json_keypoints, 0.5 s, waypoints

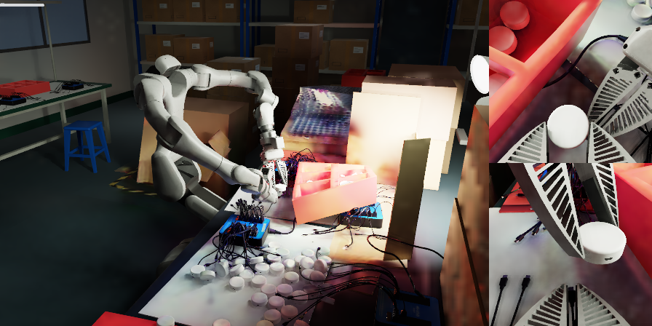R 484 -13 41, 1 80 -60, 100 -2 0, 8. L 504 24 106, 34 -33 -88, -71 -71 -1, 47. Camera 952 -1672 845, -32 88 -34, 94 34 0
{"right": {"points": [482.4, -108.8, 113.1, 469.9, -12.5, 41.1, 498.3, -12.9, 41.2]}, "left": {"points": [463.5, 63.6, 211.5, 480.4, 0.1, 105.6, 527.7, 47.1, 106.0]}}

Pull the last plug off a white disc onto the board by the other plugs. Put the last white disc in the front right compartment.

{"right": {"points": [455.9, -100.5, 118.5, 429.6, -11.3, 42.0, 449.3, -7.5, 42.2]}, "left": {"points": [473.9, 16.8, 253.9, 520.2, -24.7, 150.6, 531.6, -5.4, 150.4]}}
